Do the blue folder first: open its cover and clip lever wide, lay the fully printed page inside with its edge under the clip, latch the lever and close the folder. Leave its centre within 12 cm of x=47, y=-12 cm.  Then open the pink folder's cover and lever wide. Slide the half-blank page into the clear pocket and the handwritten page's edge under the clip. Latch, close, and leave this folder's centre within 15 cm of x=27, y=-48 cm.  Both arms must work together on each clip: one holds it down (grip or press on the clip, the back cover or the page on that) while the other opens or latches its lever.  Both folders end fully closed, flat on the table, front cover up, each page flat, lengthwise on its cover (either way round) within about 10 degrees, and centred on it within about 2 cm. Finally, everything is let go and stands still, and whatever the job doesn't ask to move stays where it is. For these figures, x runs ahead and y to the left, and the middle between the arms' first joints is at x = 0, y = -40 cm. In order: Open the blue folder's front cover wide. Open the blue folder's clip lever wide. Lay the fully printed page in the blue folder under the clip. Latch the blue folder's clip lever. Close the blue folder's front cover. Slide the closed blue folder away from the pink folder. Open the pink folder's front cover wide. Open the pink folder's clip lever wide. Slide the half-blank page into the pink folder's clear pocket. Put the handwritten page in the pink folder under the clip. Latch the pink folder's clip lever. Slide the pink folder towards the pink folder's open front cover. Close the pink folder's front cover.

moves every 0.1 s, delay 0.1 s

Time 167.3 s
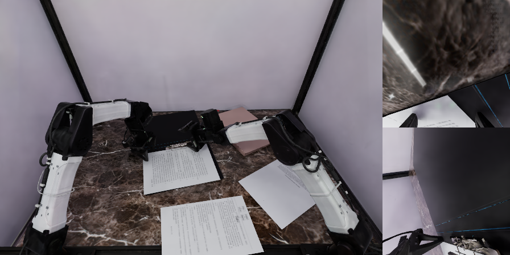C539 R483649420426551544541586469078 L446658401522597491531502595059

R506472503505498503500 L500533471486501504500
R506472503505498503500 L500533471486501504500
R504473505506499503500 L500534471486501504500
R502478505505500503500 L500533471486501504500
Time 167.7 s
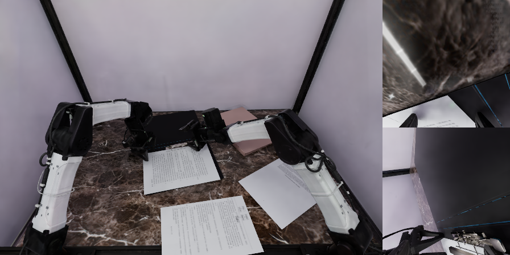C539 R484646420425550543541587471078 L446658401522597492531501595059

R500489504503501502500 L500534471486501504500
R499504500 L500534471486501504500
R499514497 L500534470486501504500
R499515497497500498500 L500534470486501504500
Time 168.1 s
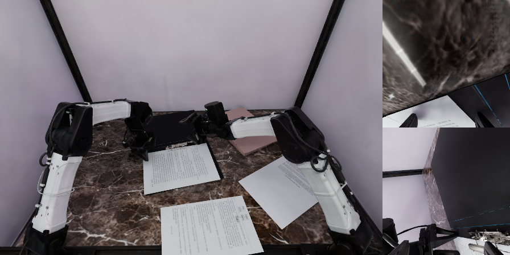C539 R485638422423545546538589476078 L446658401522597492531501595059

R499514498498500498500 L500534471486501504500
R499513499 L500533471486501504500
R500512499 L500533471486501504500
R501512500 L500533470486501504500
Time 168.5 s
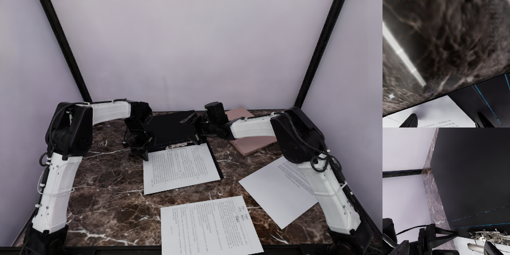C539 R485639422423545546538589476078 L446658401522597492531501595059

R501512500 L500533471486501504500
R501512500 L500533471486501504500
R500510500 L500533471486501504500
R500505500 L500533471486501504500
L500533471486501504500
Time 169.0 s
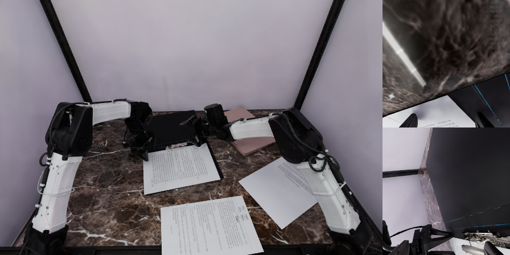C539 R485642421424547545539588475078 L446658401522597492531501595059

R500497500 L500533471486501504500
R500497500 L500533471486501504500
R500497500 L500533471486501504500
R500497500 L500533471486501504500
R500497500 L500533470486501504500
R500497500 L500533471486501504500
R508496501500493501500 L500533471486501504500
R517495502501486502500 L500534471486501504500
R523495502501479503500 L500533471486501504500
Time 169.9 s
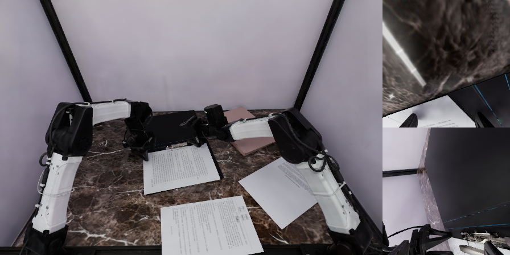C539 R485643421423547543540588476078 L446658401522597492531501595059

R529495505501476504500 L500533471486501504500
R524500502502476505500 L500533471486501504500
R513504496502478505500 L500534471486501504500
R504510490501480505500 L500533471486501504500
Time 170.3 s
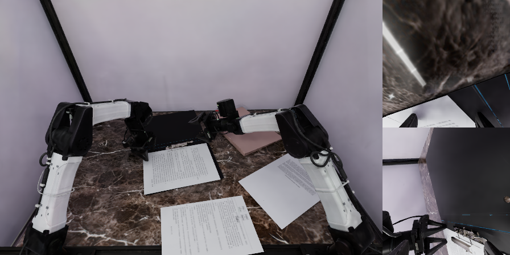C539 R496642425416544532541590483078 L446658401522597492531501595059

R498514487499484504500 L500534471486501504500
R497511490499487504500 L500534470486501504500
R497507493500490503500 L500533471486501504500
R499503497501492503500 L500534470486501504500
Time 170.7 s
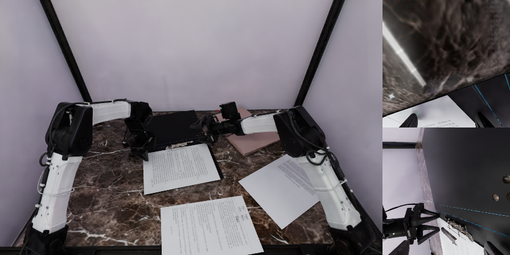C539 R496647422412543520541590488078 L446658401522597492531501595059

R499503499501495503500 L500533471486501504500
R499504500500496502500 L500533471486501504500
R498506500500497502500 L500533471486501504500
R498504500500497502500 L500533471486501504500
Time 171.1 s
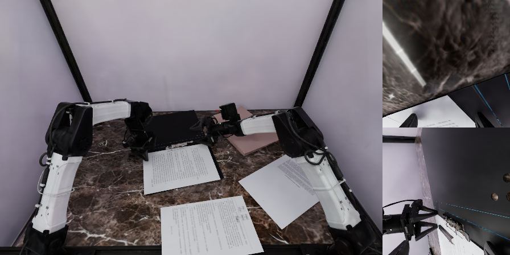C539 R496648422411542517541591490078 L446658401522597492531501595059

R498502500500498502500 L500533471486501504500
R498499501501498503500 L500533471486501504500
R498498501501498503500 L500533471486501504500
R498499501501498502500 L500533471486501504500
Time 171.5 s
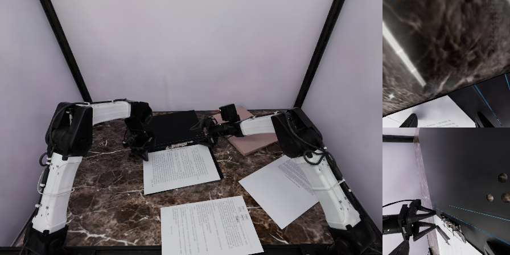C539 R496649422411542517541591490078 L446658401522597492531501595059

R499499500500498502500 L500533471486501504500
L500533471486501504500
L500534471486501504500
L500534471486501504500
